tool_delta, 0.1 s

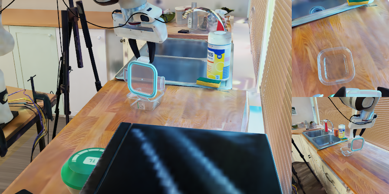R -5 363 1213, 16 96 23, 81 1 -59, 49. Camera 588, 0 39 92, 100 1 0

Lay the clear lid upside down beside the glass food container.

R479515514497512504493
